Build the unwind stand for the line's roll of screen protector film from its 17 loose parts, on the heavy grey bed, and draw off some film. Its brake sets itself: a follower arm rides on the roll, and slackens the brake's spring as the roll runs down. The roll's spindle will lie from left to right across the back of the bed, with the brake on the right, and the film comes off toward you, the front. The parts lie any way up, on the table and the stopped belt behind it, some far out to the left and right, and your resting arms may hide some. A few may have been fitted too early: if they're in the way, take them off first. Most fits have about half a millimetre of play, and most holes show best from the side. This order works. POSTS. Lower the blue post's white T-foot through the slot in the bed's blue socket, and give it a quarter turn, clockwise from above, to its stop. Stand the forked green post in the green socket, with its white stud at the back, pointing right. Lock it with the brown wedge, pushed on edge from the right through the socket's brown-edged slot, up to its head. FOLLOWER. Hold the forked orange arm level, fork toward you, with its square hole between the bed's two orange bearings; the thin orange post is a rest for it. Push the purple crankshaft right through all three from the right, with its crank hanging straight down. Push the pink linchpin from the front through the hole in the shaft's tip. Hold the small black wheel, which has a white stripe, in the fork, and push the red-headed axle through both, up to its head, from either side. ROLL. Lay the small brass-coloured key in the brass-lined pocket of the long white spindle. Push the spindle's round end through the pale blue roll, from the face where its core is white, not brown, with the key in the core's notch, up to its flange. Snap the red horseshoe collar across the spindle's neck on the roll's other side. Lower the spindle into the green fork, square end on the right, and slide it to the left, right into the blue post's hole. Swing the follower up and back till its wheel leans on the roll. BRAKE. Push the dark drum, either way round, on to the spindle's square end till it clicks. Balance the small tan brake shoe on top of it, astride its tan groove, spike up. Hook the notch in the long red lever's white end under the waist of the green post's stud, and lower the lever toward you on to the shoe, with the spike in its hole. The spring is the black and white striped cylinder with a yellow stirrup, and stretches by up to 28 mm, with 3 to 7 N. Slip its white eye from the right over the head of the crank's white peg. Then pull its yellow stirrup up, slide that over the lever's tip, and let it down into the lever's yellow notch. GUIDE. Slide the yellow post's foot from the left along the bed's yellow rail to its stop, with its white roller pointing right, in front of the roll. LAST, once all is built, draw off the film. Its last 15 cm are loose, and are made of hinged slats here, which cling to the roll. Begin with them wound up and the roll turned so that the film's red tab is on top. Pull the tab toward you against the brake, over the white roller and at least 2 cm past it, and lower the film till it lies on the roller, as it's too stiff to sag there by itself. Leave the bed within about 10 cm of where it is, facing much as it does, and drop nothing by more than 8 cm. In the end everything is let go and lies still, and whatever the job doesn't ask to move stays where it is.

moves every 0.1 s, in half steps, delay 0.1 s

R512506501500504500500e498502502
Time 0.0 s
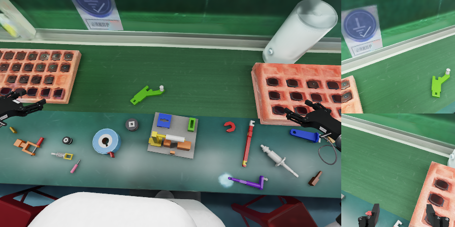C571 R601634308470557577593501536070e594639196 L390632314533558574590504457070e386636198

R549520507498514496500e494508506
R597542510494528494500e491516515
R633564506492538494500e485522523
R654588497488546495500e480528529
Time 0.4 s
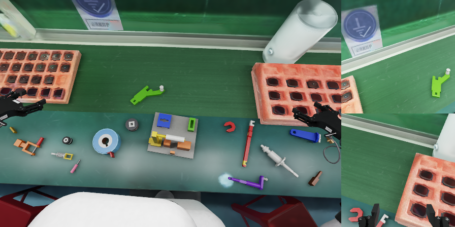C571 R615640309484560578597498522070e593641198 L390632314533558574590504457070e386636198

R659610482482548493500e476530536
R650626467476548493500e476530542
R632634456474544496500e475528544
R605636450472538498500e475526544
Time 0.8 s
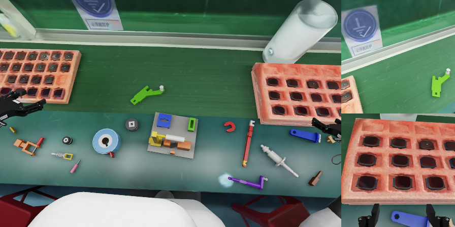C571 R647663303514572568599491489070e589646204 L390632314533558574590504457070e386636198

R577628449470530500500e478522541
R551610457474522500500e480516537
R530584468480516499500e484512529
R513552483488510501500e489508519
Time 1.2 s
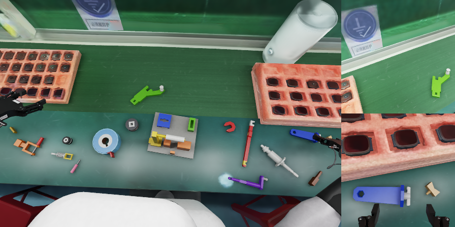C571 R663687292529583548595484472070e585650211 L390632314533558574590504457070e386636198

R502520496e497504510
hold
hold
hold
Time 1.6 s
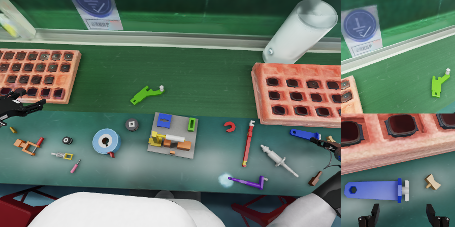C571 R664691291530585544594483469070e584651213 L390632314533558574590504457070e386636198

hold
R502514508e502498506
R505538524498498502500e505498518
R506546528e507496522
R503524518e505498512
R502504504
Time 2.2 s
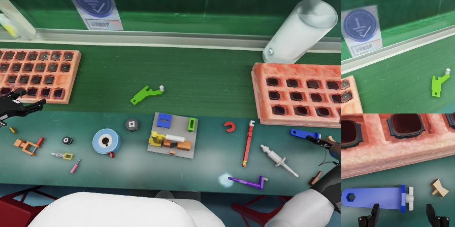C571 R665698294528586543594484470070e584651216 L390632314533558574590504457070e386636198

R502498502
hold
hold
R502502502500500500460
R502504504500500500460
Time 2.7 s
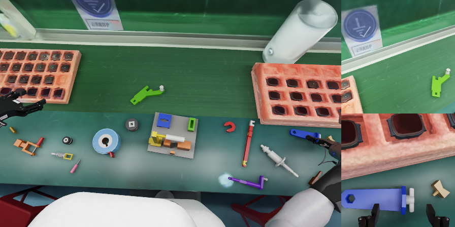C571 R665698295528586543594484470065e584651216 L390632314533558574590504457070e386636198

R502506504500500500467
R502508504500500500486
R502508504500500500495
R502508506
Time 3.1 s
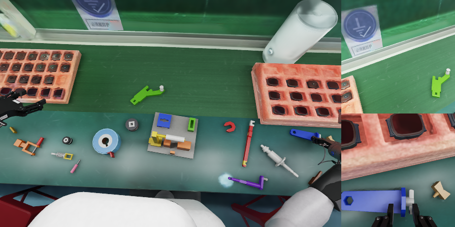C571 R665699295529586543594484470027e585651217 L390632314533558574590504457070e386636198

R502508506500500500489
R502506504500500500489
R502506504500500500492
R502504502
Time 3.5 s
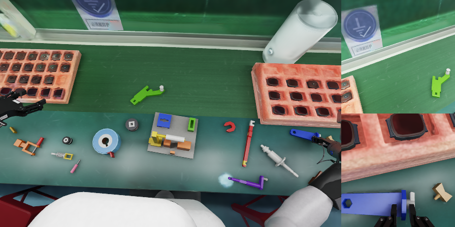C571 R666701296529586543594484470017e585651218 L390632314533558574590504457070e386636198

hold
hold
hold
R500500500500500500484
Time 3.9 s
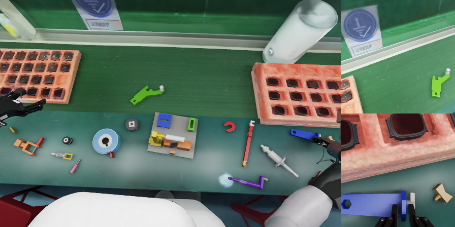C571 R666701296529586543594484470015e585650218 L390632314533558574590504457070e386636198

R500500502500500500484
R500500502500500500493
R500500500500500500494
R500500500500500500494
R500500500500500500494
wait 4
R500458500
R500414500
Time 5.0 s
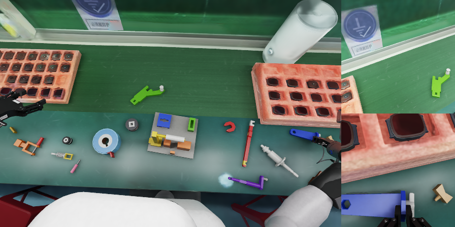C571 R666700296528586543594484470006e585650218 L390632314533558574590504457070e386636198

R506386500
R506388498
R504390498
R504390500
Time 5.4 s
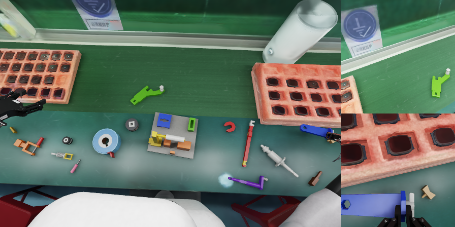C571 R665680297527586544594485470006e592645215 L390632314533558574590504457070e386636198

R506432500
R506476498
R500502496
hold
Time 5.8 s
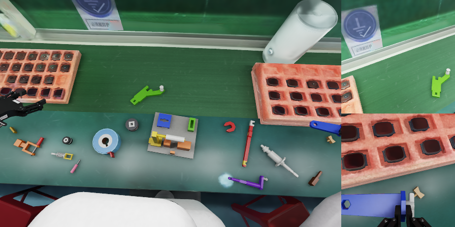C571 R666668297529585544594484470006e597640213 L390632314533558574590504457070e386636198

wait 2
R496502504e498502500
R483506521502494500494e496504502
R463508546506486500494e494506506
R440510570508478500494e493508510
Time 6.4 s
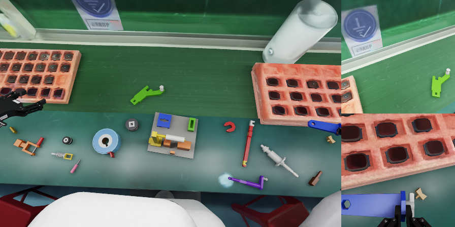C571 R664669299527585545595484473006e597640214 L390632314533558574590504457070e386636198

R421512587510474501494e493508514
R400514602512468503494e491508519
R381512611514466503494e489510521
R359508617518464505494e487512523
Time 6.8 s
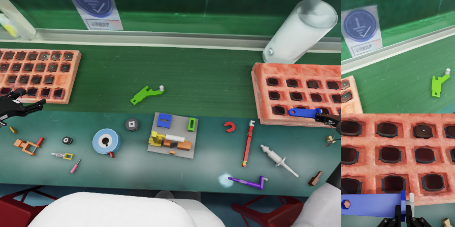C571 R647672317516581556599487490006e596642216 L390632314533558574590504457070e386636198

R339502618523462509494e485512525
R323498613523464513494e485510525
R312492604523466515494e486510527
R303484592523468519494e486510529
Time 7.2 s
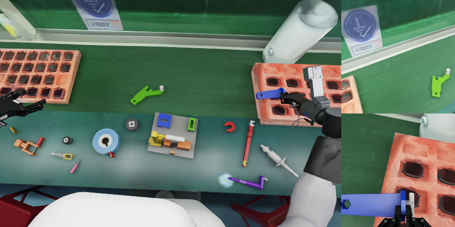C571 R614672340495572569599494514006e593644221 L390632314533558574590504457070e386636198

R298478578523470523494e486508529
R301474562522472525494e486508527
R310474546518476525494e486506527
R324472531514480525494e486506527
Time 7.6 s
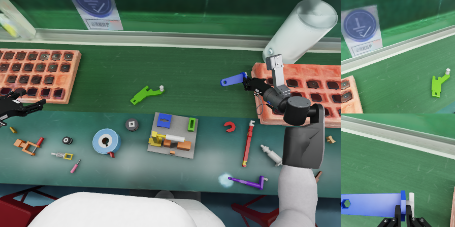C571 R574668355470557576594507533006e590646226 L390632314533558574590504457070e386636198

R339472518510484525494e487504525
R358474511505486524494e489504523
R380480503503488522494e489502521
R404482500503492518494e491502517
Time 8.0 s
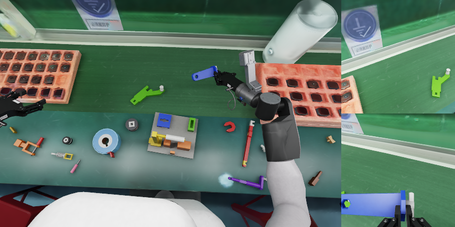C571 R544664358452546575588521543006e588647230 L390632314533558574590504457070e386636198

R430488498501496512494e495502510
R458490499500496506494e496500508
R482492501e498500504
R496494502
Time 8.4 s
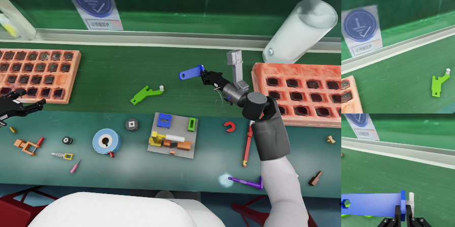C571 R532662358447542573585527546006e587647232 L390632314533558574590504457070e386636198

hold
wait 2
L506502504502502500500e502502500
L523510513506506502500e504504500
L550520527512514503500e510510497
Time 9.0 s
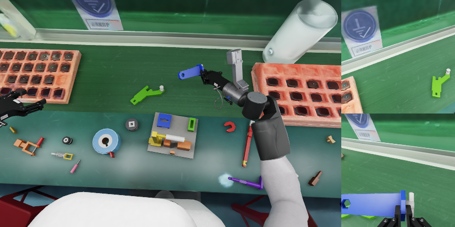C571 R531662358446542573584527546006e587647233 L391632315533557575590505456070e387636198

L580524537518520501500e514514497
L607518544526522496500e518516497
L631504546533522488500e524520495
L647488541539520478500e526522496
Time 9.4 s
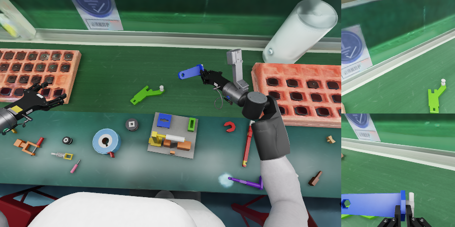C571 R531662358446542573584527546006e587647233 L408635323543544579584513447070e389639198

L652466533540516467500e528522496
L648446521539510458500e530522496
L631428508539504450500e530522496
L606422498533498442500e530520494
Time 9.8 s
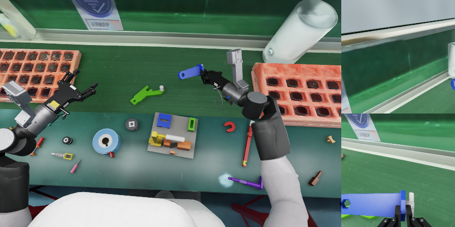C571 R531662358446542573584527546006e587647233 L436625330555507583583510444070e395643197

L576426491524494440500e528518496
L549438489517492443500e526516496
L527452488511492449500e522512497
L515468491506494460500e516510497
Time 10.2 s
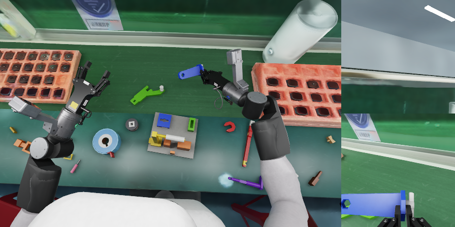C571 R531662358446542573584527546006e587647233 L448610329545472584585485449070e400646196

L508484494501496476500e510506499
L506494498499498490500e504502500
L502496498
hold
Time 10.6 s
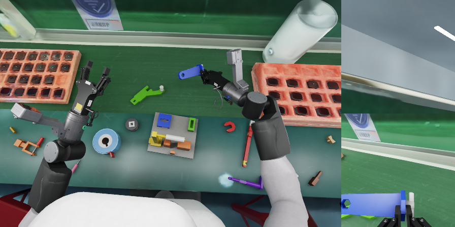C571 R531662358446542573584527546006e587647233 L449607328538465585583473451070e402647196

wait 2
L498496502500500496500e500502502
L489490511501496488500e503506510
L475482522501492478500e507512520
L464480532498490466500e512518529
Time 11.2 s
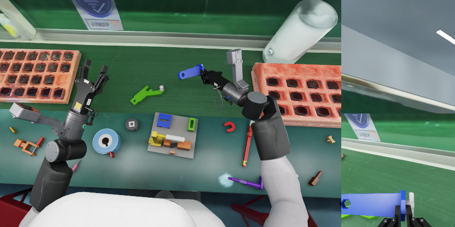C571 R531662358446542573584527546006e587647233 L447605329534462586582468453070e402648197

L456478539497488456500e516522539
L451484547495488446500e519524549
L449496557490488438500e522526559
L456512565484488435500e524524569
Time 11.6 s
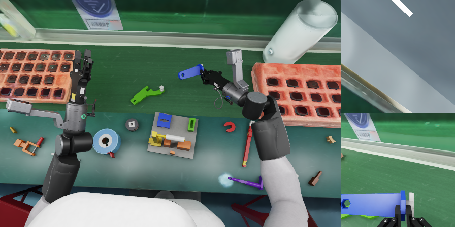C571 R531662358446542573584527546006e587647233 L437603338512458590570439462070e405652205

L472530570478492431500e527522577
L496548572474498427500e529518582
L525566575468502428500e529514586
L560578570460508430500e532508590
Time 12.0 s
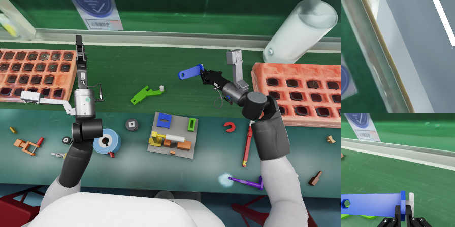C571 R531662358446542573584527546006e587647233 L431612352489476596530407480070e410656219

L596582562456516433500e532500592
L627578548452522439500e532494592
L650574529449526447500e532488590
L667562506449530453500e529482586
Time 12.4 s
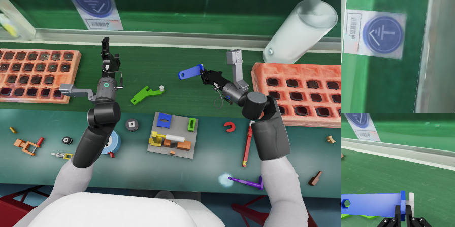C571 R531662358446542573584527546006e587647233 L451632363498516599483403516070e416656237

L673550483449534459500e527478581
L668538464452534467500e527474575
L655526450456534475500e524472567
L637518442461532482500e522472559
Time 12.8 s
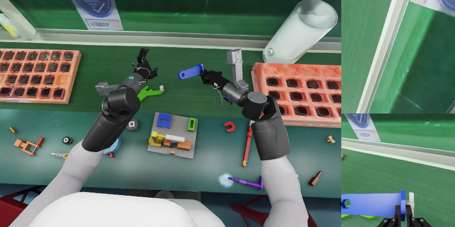C571 R531662358446542573584527546006e587647233 L485645358529548583466424556070e422651252

L611510439465528488500e519474549
L587504445471522490500e516478539
L562500458480516493500e512482527
L535500476490510497500e507488518
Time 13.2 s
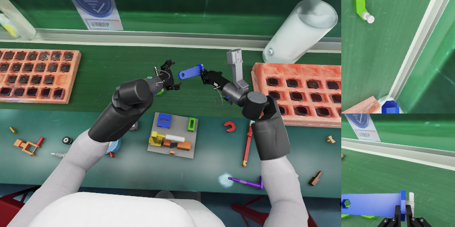C571 R531662358446542573584527546006e587647233 L506648346548562562472444578070e425647261

L513500491e502496508
hold
hold
hold
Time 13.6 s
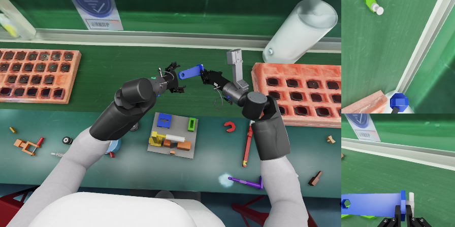C571 R531662358446542573584527546006e587647233 L510648343550563559474446580070e426646262

hold
L501512512e516508493
L502538532502500502500e544526471
L502550532e554532463
L503538510e532520474
L500512500
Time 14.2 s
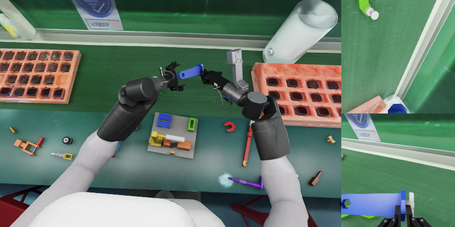C571 R531662358446542573584527546006e587647233 L510654348550563560475445580070e432650258

hold
hold
hold
L502500504500502500480
L504504506500502500480
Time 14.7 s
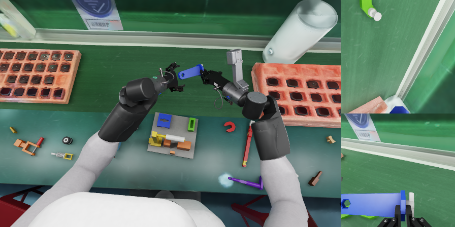C571 R531662358446542573584527546006e587647233 L510655348550563559475445580067e433650257

L504506506500500500487
L506504506
L506504506e493494508
L504504504e493494508
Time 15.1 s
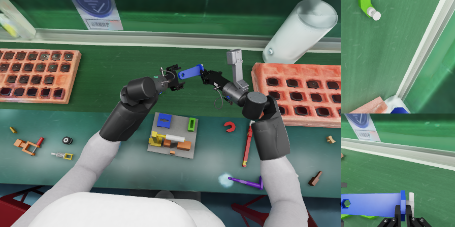C571 R531662358446542573584527546006e587647233 L511656349550563559475445580051e434650258

L500506506500500502489
L502508506500500502489
L504506506500500500493
L504502504
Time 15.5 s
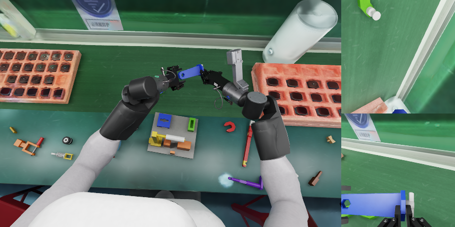C571 R531662358446542573584527546006e587647233 L511657350550564559475445580041e433650258

hold
hold
hold
L502498500500500500474
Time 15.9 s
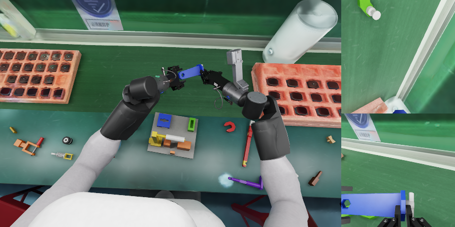C571 R531662358446542573584527546006e587647233 L511657350550564559475445580041e433650259

L502498500500500500474
L502500500500500500483
L500500500500500500485
L500500500500500500485
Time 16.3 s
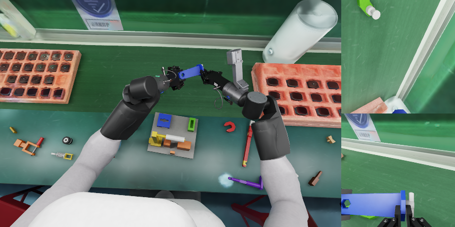C571 R531662358446542573584527546006e587647233 L512657351550563559475445580030e433650259

L500500500500500500485
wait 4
R500500500500500500524
R500500500500500500524
R500500500500500500519
R500500500500500500505
hold
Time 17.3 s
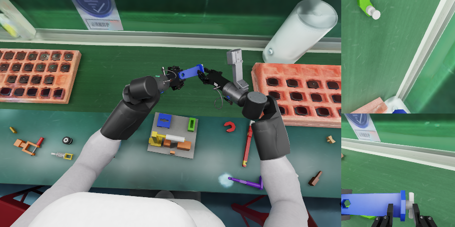C571 R531662358446542573584527546028e587647232 L512657351550563559475445580030e433650259

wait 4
R518478473
R537456448
R541432455500502498540
R530420470500502498540
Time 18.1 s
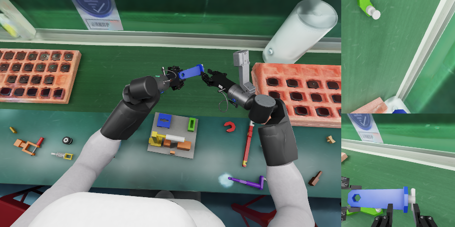C571 R535655352446542573584528546035e590646228 L512657351550563559475445580030e433650259

R513444487502500498529
R508480498502500498510
hold
hold
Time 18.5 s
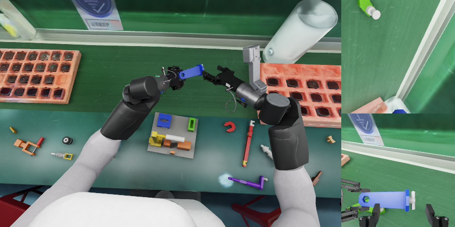C571 R537647349446542573584528546069e592644227 L512657351550563559475445580030e433650259

hold
R500500500502498498500e502498500
R490504497504494496500e504496500
R478510493506486494500e508492502
R467518484507478492500e512488501
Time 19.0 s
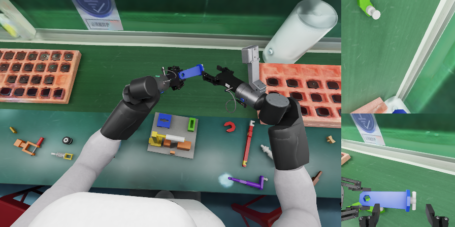C571 R536647349444541572583525550069e593643227 L512657351550563559475445580030e433650259

R462528476509470487500e516484501
R456542463509464481500e518482501
R457554451507460480500e520480501
R458564434505454478500e520478501
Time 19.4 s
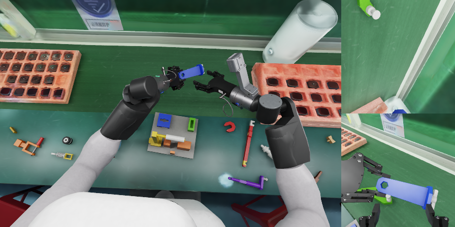C571 R527653343433543561571513569069e596640228 L512657351550563559475445580030e433650259

R469578424502452474500e520478501
R481584415498450472500e520478501
R495586410494452474500e518480501
R507578415493458476500e516482499
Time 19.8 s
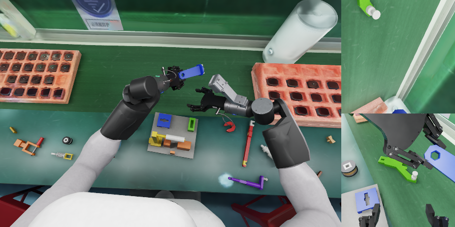C571 R521668327425555536544502590069e600636228 L512657351550563559475445580030e433650259

R515570423493464478500e514484499
R516552439493472482500e510488499
R512534463495484488500e506492500
R505514486500494494500e502496500
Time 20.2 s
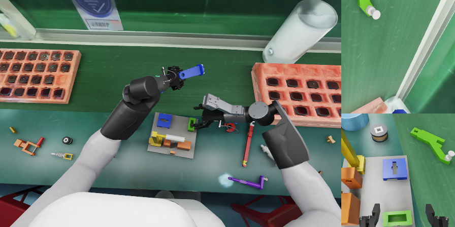C571 R524680313427566516523502597069e602634228 L512657351550563559475445580030e433650259

R502504496
hold
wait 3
L506484498506508504490e493494508
L521450489525528517490e468476532
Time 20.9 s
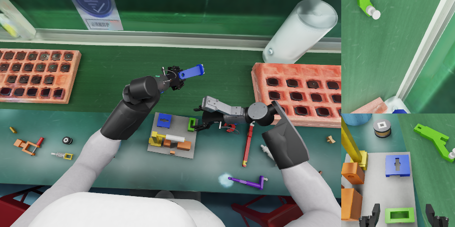C571 R524681312428568515521501598069e602633228 L512657350550563559476445580030e432649260

L536416468546552535490e437450558
L533412442557572553490e414420573
L511440421558582569490e398396574
L471484414553580579490e391378561
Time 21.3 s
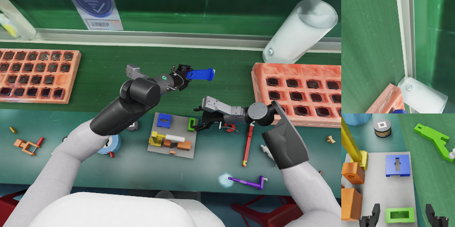C571 R524681312428568515521501598069e602633228 L518643341557560556524423559030e420638269

L433520418543570582490e394374541
L404538436533556576490e407384518
L403538454522540563490e428406504
L430526474510524539490e456440497
